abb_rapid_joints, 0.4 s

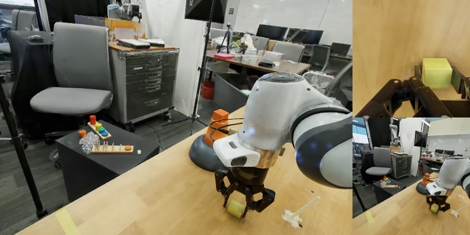R joints -14 38 16 -124 -30 158 -79, 538 56 19, 0 -1 -100, -96 -28 0, 46. Camera 421 425 435, 63 -63 -46, -67 -74 10
MoveAbsJ [-13.7,37.6,16.3,-123.9,-29.5,158.0,-78.9], vmax, fine, tool0;
g_MoveTo 46.0;

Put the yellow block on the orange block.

MoveAbsJ [-14.4,37.2,16.9,-124.3,-29.0,157.7,-79.5], vmax, fine, tool0;
g_MoveTo 0.1;
